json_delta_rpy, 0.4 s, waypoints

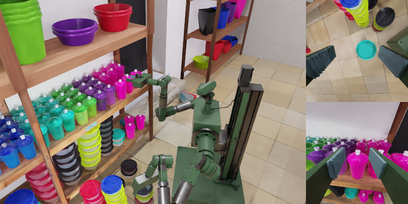R 656 -245 698, 93 -34 -13, -35 -94 0, 47. L 416 469 385, 28 -1 -96, -66 -73 -18, 86. Base. Head -33 28. Camera 211 1239 1535, 15 -81 -56, -98 -18 0

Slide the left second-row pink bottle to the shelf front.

{"right": {"position": {"x": 0.2, "y": -1.3, "z": -0.9}}, "left": {"position": {"x": 0.0, "y": 0.1, "z": 0.1}, "rotation": {"roll": 0.0, "pitch": 0.0, "yaw": -0.1}}, "base": {"forward": 0.0, "left": -0.1, "turn_left": 0.0}, "head": {"pan": 0.3, "tilt": -0.2}}
